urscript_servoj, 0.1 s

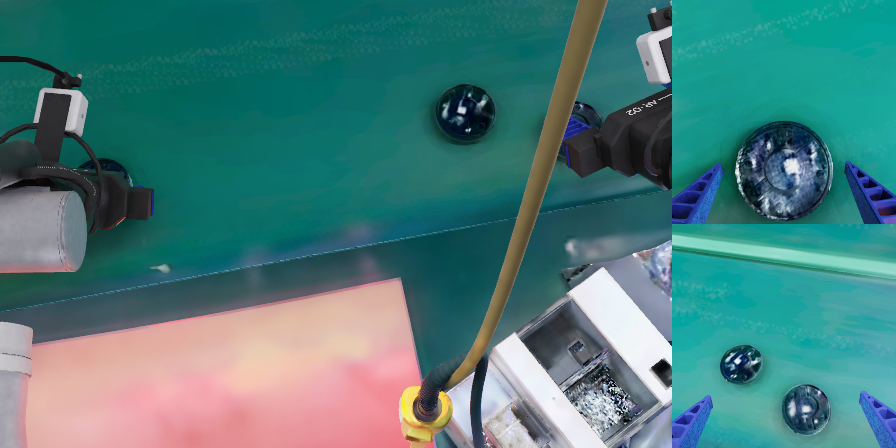R joints -23 -39 -10 -104 -47 67 -96, 539 -324 179, 79 21 -58, 26 -97 0, 103. L joints -53 20 -6 -54 26 63 96, 604 189 29, 53 -15 -83, -28 -96 0, 90. Camera 149 12 1009, 35 -7 -94, -19 -98 0
servoj([-0.4025, -0.6843, -0.1808, -1.8184, -0.8193, 1.1759, -1.6769]) # right
rq_move(0) # right
servoj([-0.9197, 0.3433, -0.0977, -0.9445, 0.4490, 1.0989, 1.6756]) # left
rq_move(34) # left

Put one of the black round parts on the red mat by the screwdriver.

servoj([-0.9389, 0.3331, -0.0980, -0.8725, 0.4535, 1.0532, 1.6944]) # left
rq_move(46) # left
